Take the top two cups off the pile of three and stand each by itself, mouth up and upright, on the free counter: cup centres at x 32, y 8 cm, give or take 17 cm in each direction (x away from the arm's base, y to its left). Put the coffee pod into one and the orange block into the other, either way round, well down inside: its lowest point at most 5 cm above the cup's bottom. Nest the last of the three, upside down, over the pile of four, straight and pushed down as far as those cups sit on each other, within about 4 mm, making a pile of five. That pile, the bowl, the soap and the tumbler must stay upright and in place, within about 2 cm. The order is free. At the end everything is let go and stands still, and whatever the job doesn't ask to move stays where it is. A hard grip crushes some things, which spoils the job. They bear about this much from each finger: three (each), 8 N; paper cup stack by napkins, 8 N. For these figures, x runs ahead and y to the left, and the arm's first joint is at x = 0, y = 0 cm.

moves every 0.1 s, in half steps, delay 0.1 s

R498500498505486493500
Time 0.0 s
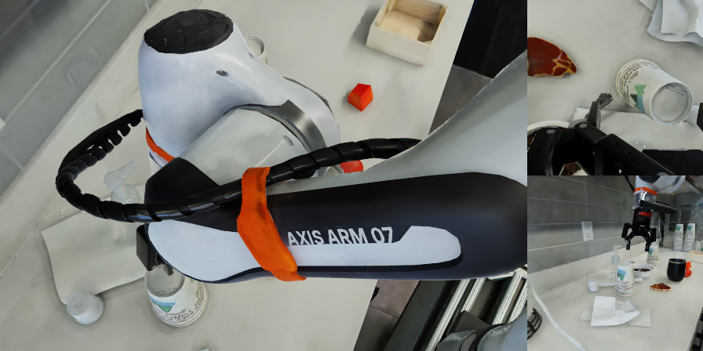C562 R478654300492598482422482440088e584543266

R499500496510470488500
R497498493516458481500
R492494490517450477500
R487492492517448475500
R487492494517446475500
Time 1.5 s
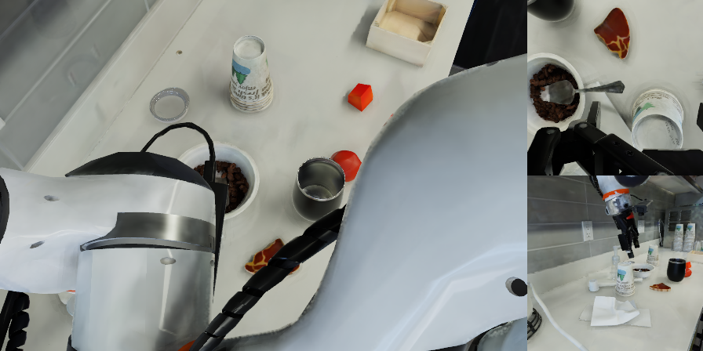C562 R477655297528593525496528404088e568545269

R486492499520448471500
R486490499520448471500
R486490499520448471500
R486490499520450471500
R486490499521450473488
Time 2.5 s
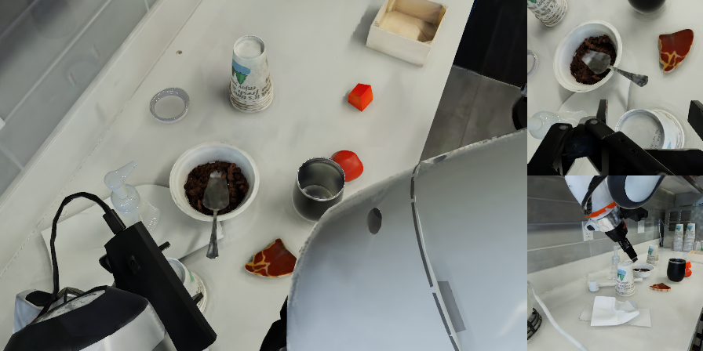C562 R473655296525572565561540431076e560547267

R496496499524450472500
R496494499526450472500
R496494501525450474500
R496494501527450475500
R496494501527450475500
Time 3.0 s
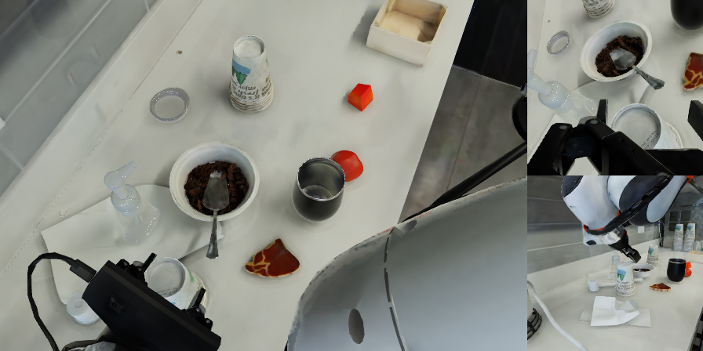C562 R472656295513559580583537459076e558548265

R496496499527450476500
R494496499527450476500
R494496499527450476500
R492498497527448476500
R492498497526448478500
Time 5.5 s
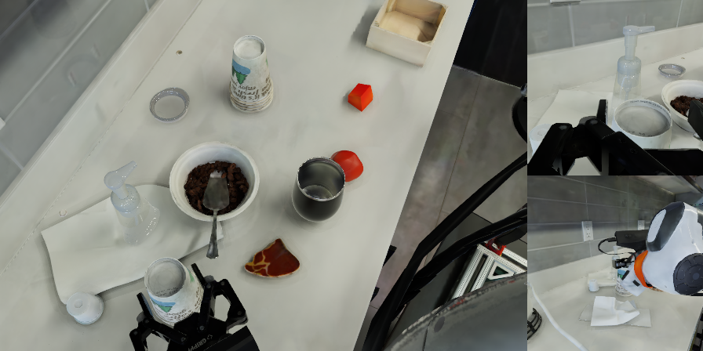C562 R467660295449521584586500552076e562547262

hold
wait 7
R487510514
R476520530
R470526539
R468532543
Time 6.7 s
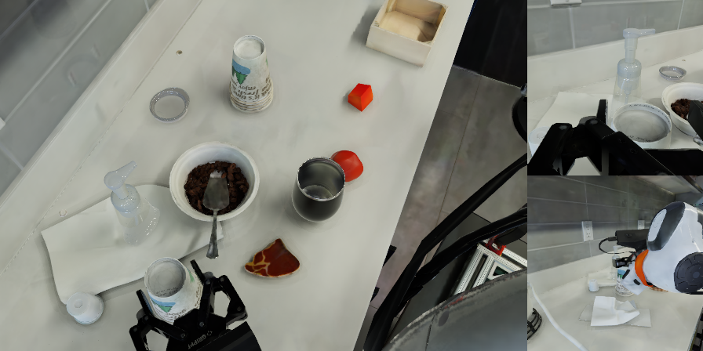C562 R466660297448520583585499553076e562547263

R471536535
R474538528
R478542518495502503489
R484542511495502503489
R486542508495504505492
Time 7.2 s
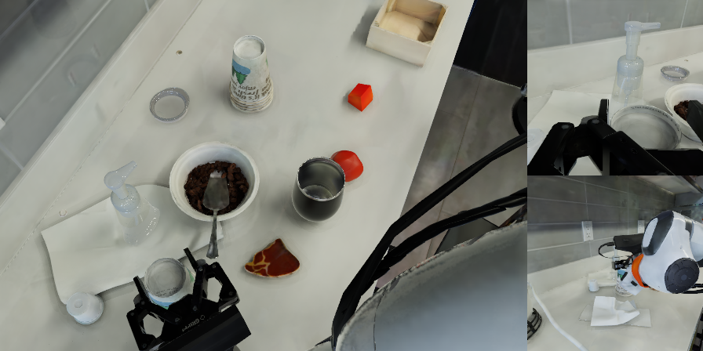C562 R463665302449521583585497553065e557549265

R489540506497504506500
R489536506499504506500
R490532508499504506500
R490522508501504506500
R490520508501504508500
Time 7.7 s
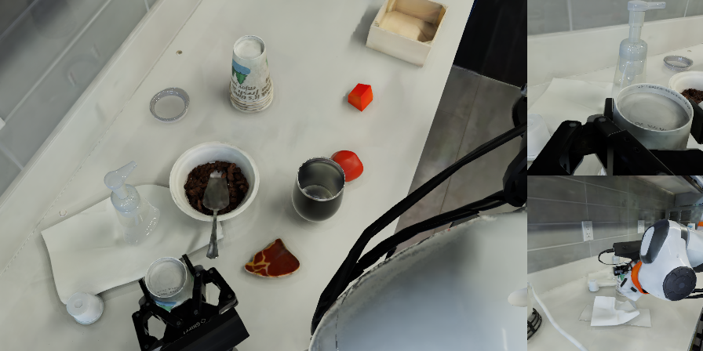C562 R463670301449523583585497553066e552551266

R491518506501504508500
R491520506501504508500
R493520505501504506500
R491518504501504506500
R493520503501502506500
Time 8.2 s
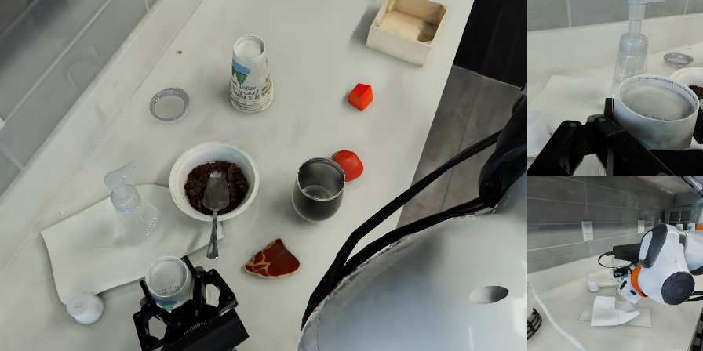C562 R463672302449522583585498553066e550552267

R493520503501502506500
R493518503499502506500
R496518501499504506500
R496518501499504506500
R496518501499504506500
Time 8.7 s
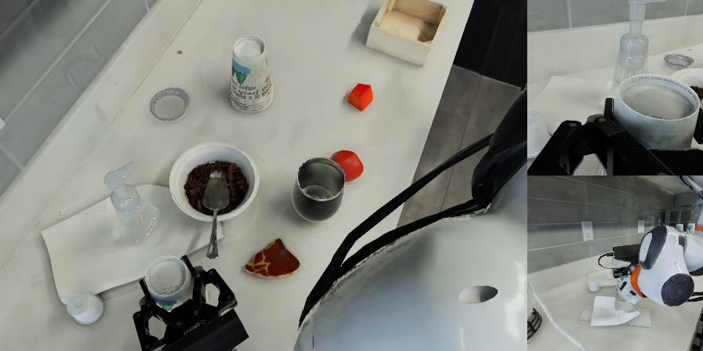C562 R463672302449521583585498552066e548552267

R496518501
R496518499
R498516498
R498516498
R498516498
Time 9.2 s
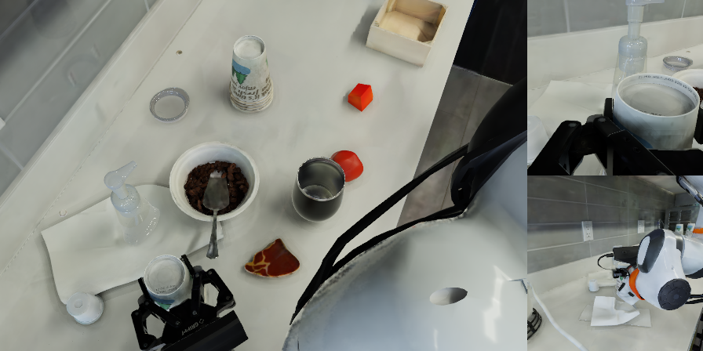C562 R462672302450519584586500551066e547553267

R499516496
R501516496
R501516496
R501516496
R501514496
R501514496
R501514496
R502508498
R504502501
R504496501
R504488501
R504478503
R506466503
R507448505
R509430508
R512402510
R518382513
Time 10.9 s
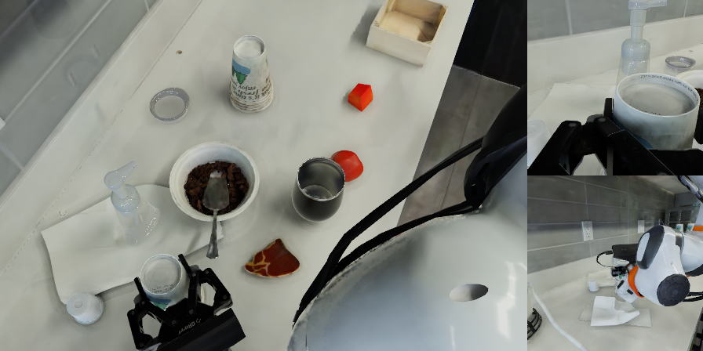C562 R461669302449520584586502552066e552551266

R522360512
R527346509
R529346507
R531352506
R533392508
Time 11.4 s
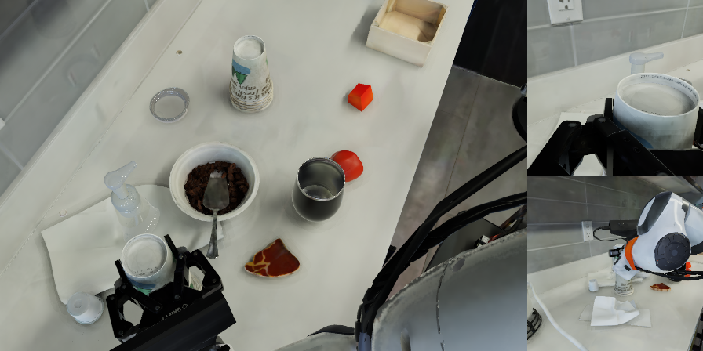C562 R459648303449520584586502552066e568545263

R533430508
R533462510
R529480509
R525484509499502494500
R523482508
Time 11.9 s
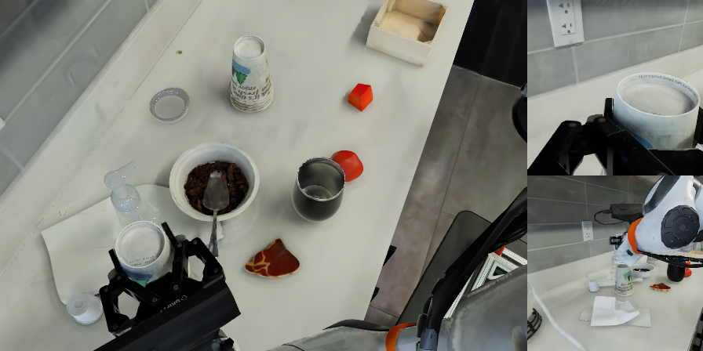C562 R461642303449520584585501552066e578544261

R519478508
R513478505
R510482502
R504490501
hold
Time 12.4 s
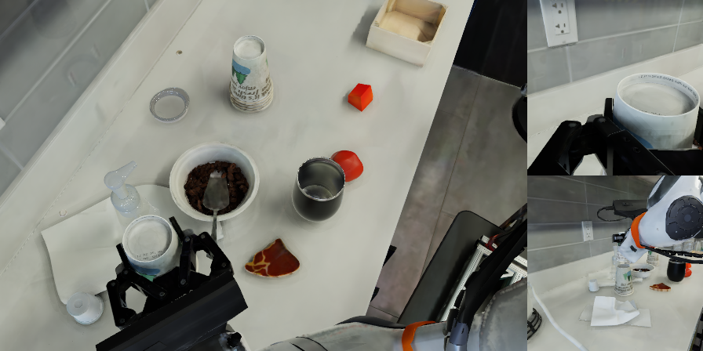C562 R464639304450521584586500551066e582543261

hold
R496506499
R496506499
R496506499
R496506499
R496506499
R496504499
R496504499
R496502499
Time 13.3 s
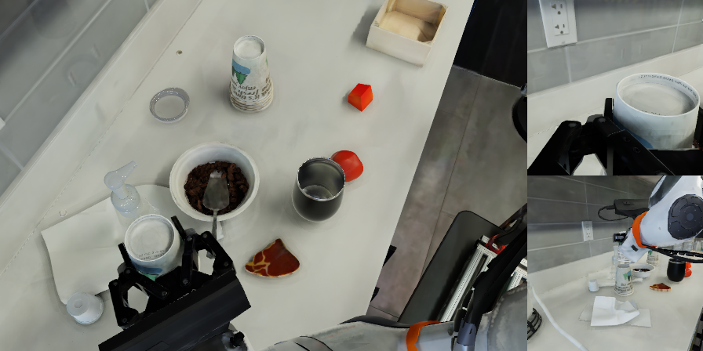C562 R464639304450521584586500552066e583543260

R494500499
R494498499
R494496501
R496496501
hold
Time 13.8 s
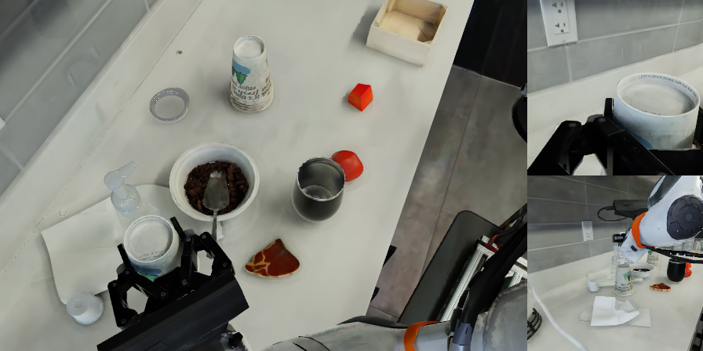C562 R463639304450521584586500551066e582543260

hold
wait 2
R526498505503508507500
R549496509504518511500
R579496513505530515500
R600496508507536518500
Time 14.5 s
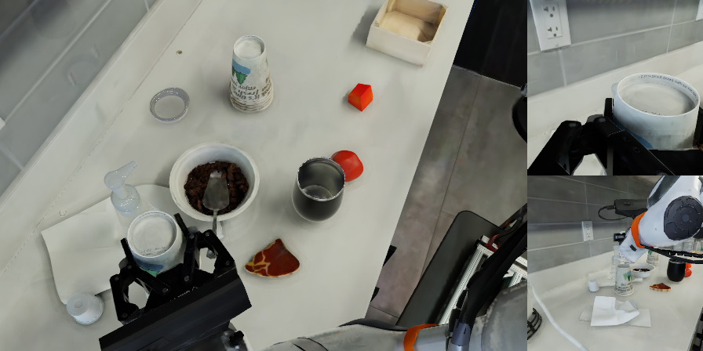C562 R467639306456520587589503545066e582543260

R593494503507530516500
R595494503509530516500
R601494506511532518500
R592494507509530518500
R597500506509532518500
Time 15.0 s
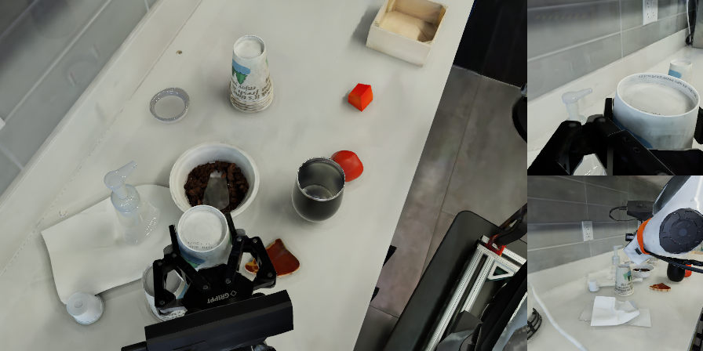C562 R483639308474513596596510525066e582543259

R601502506509534518500
R591502505509530516500
R593508505511530516500
R597512506511532518500
R588512506511530516500
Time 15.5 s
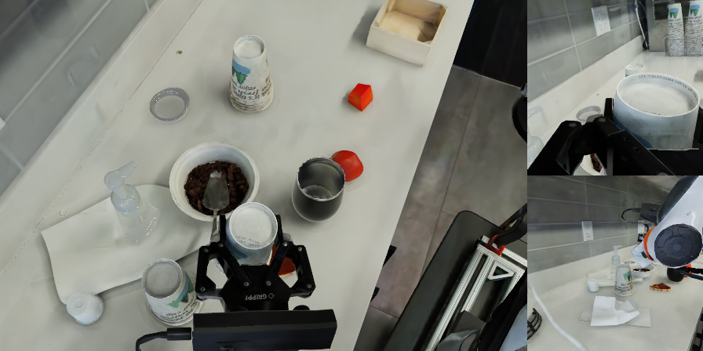C562 R499641310494509599598519504066e579544259

R590518507511532516500
R592522507511534518500
R583520503511530516500
R584522506511532516500
R588524508511534518500
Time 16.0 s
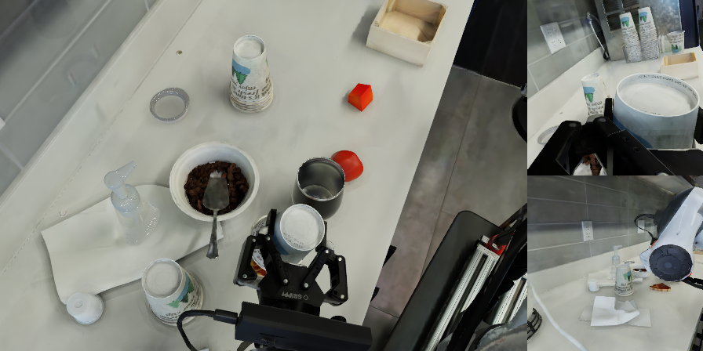C562 R515646312513506599595528485066e572545260

R576518508509530516500
R572518509510530514500
R569516511510530514500
R551508509517524538500
R531500506525518562500
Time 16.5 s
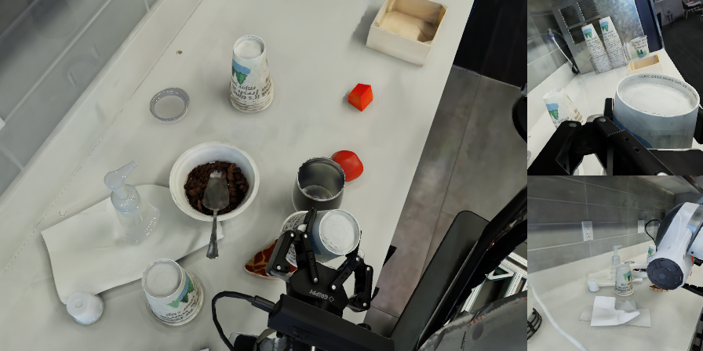C562 R527651313530504595587540471066e566546262

R516494503537512596500
R510490500546510623500
R508488499553510640500
R508488499555510651500
R508488499557510655500
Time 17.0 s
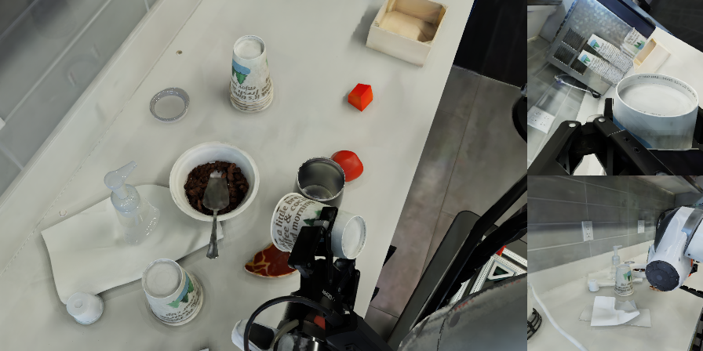C562 R528652314532504595537592484066e564546262

R508488499558510659500
R508488499559508662500
R508488499561508664500
R508488499563508666500
R508488499562508670500
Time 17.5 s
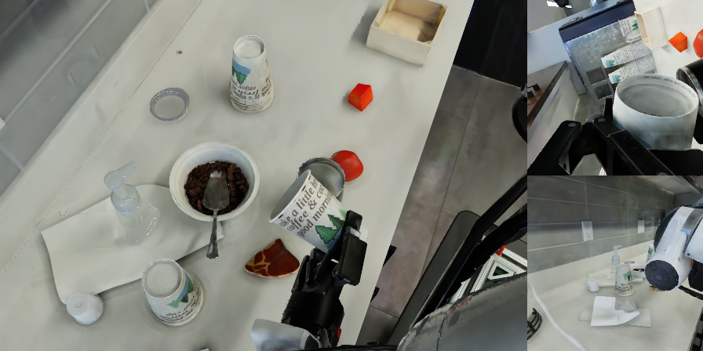C562 R528652314533504594448584515066e564546262

R508488499559508653500
R506488499554506638500
R506506499535506598505
R506524499518504556505
R506552499496502530510
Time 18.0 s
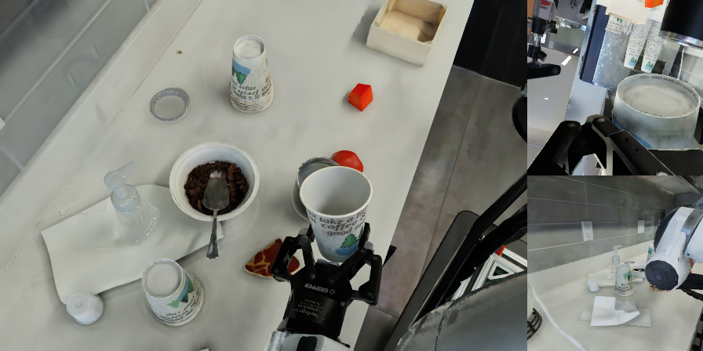C562 R528653314534505594408521532071e563546263

R504576499482502519506
R504586499475500514510
R506588501475500512505
R509582504482500507505
R511574506491500504500
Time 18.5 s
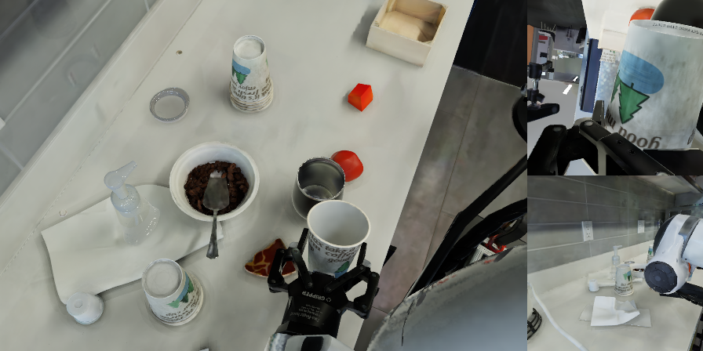C562 R528667313534520592406515531083e559548265

R508564510
R504558509
R499548506
R493542503
R489530496
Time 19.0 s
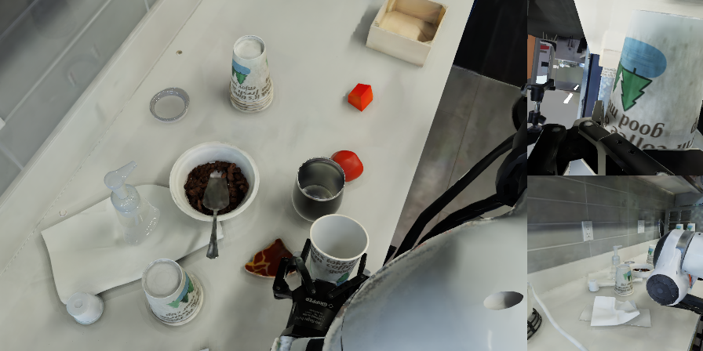C562 R530677313534522591406515531083e551551267

R487520492
R488512490
R489506492
R493502495e495502483
R495498495e499500482
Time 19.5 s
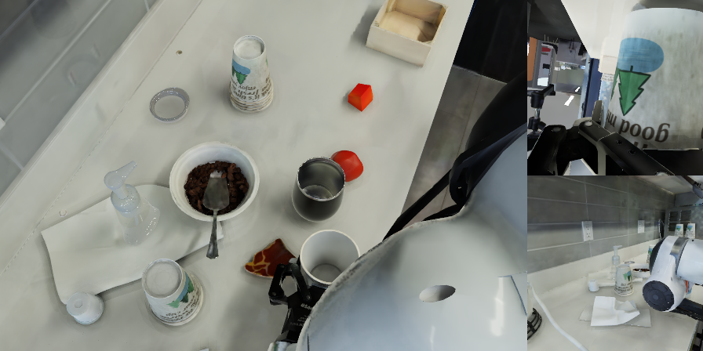C562 R528680311535523591406515532083e547553268

R503498494502496498506
R512498492500496498506
R518500491500498500505
R522500492
R519500495
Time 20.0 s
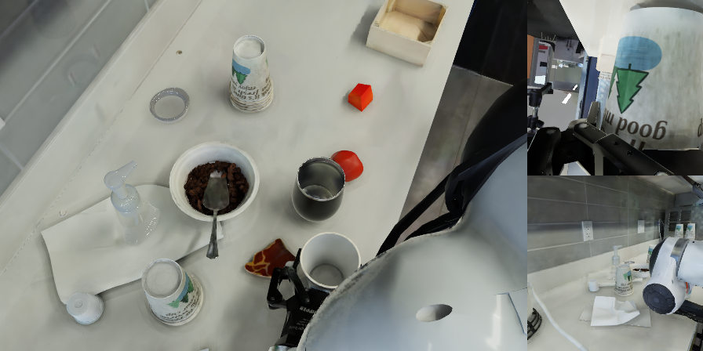C562 R528680311534522592406515531088e546554266

R517498497
R515498497
R515498497
R515498497
R513496498
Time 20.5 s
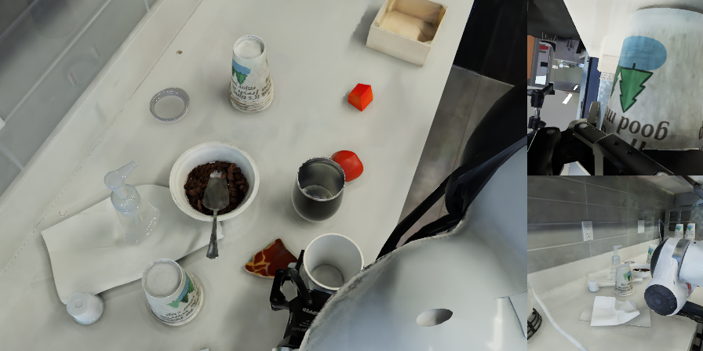C562 R529680310534522592406515531088e546554266

R508494499
R502494500
R500494502
R498494502
R498496502
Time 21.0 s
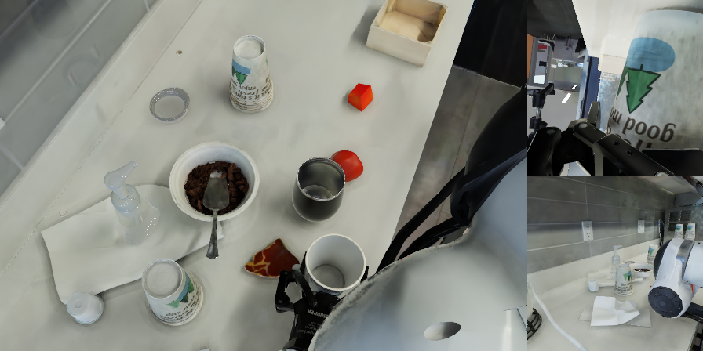C562 R530680310533522592406515530088e547553265

hold
hold
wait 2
R496500487
R491498474
R482490452
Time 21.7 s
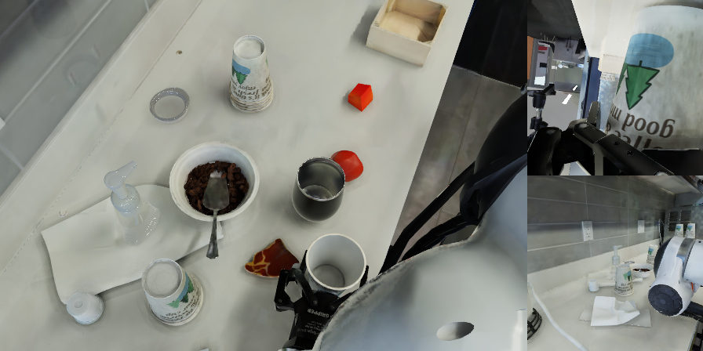C562 R530680309533522592406514531088e548553264

R472480434
R466448429499498492500
R466416433499496484500
R472386454496492469500
R480366474489490459500
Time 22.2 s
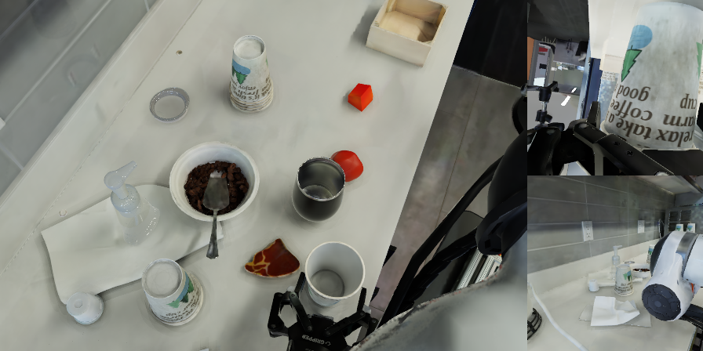C562 R527674298533523591406521529088e554551261

R490356490486488453500
R496352497485486448500
R502388502481482436500
R508426503479480425500
R510460502470474399500
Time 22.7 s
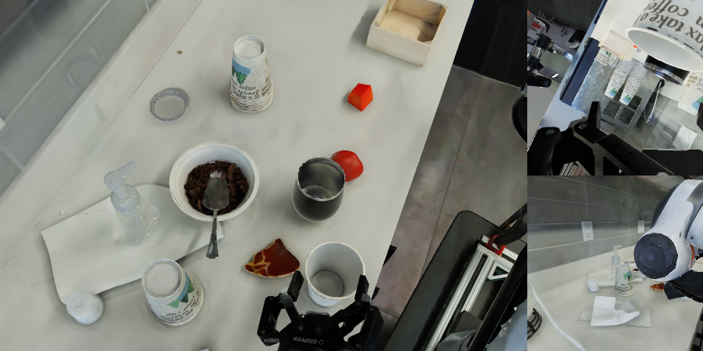C562 R524654297533525591417554515088e572545259

R510480502462470375500
R508486501457466358500
R506488501455464349500
R504486501452462345500
R504486501450462340500
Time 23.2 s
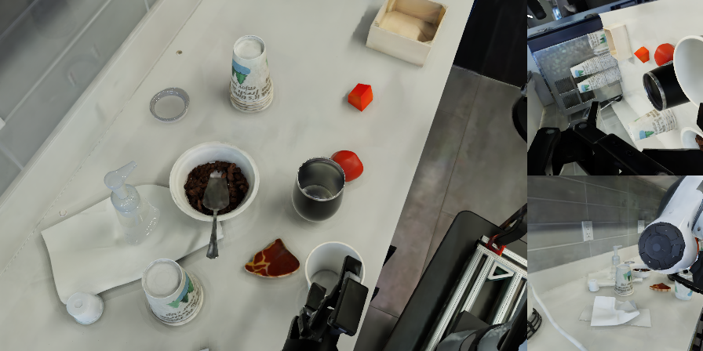C562 R525653297532524592480596481088e576544259

R502486500449462336500
R502486500448460332500
R502486500447460327500
R502486500445458325500
R502486500451462338500
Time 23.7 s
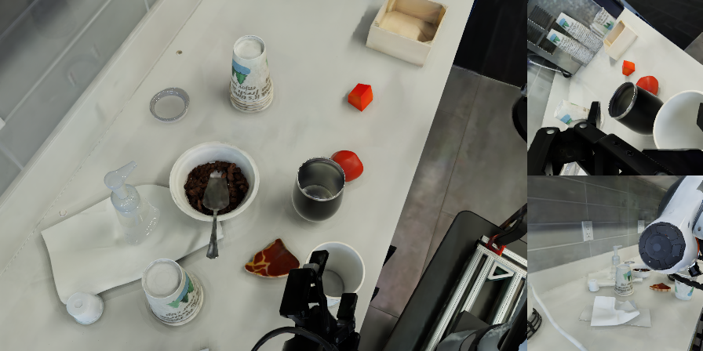C562 R526653297531525592565565460088e576544259

R502486502456466354500
R478486500473466393488
R456486498490466433488
R425486496502460468491
R399488494505454485500
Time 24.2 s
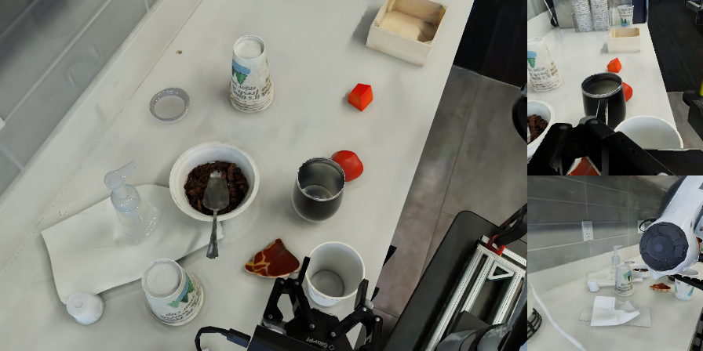C562 R523651297526524594596507471076e576544259

R414494494506464491500
R408496493505462495500
R400498492507458495500
R414500492507464497500
R410500489507462497500
